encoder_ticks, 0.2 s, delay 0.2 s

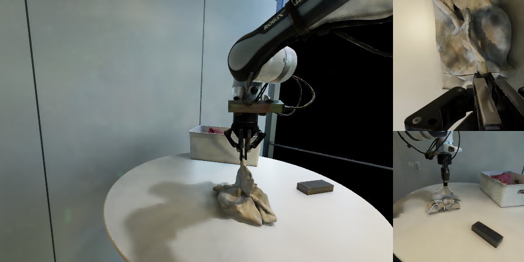R joints -16 -22 6 -136 1 113 37, 420 -74 148, -2 0 -100, 75 66 -1, 9. Camera 110 407 315, 74 -66 -16, -66 -75 3
1862,1797,2118,500,2058,3336,2474,9

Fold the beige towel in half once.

1875,1823,2140,497,2062,3378,2501,0
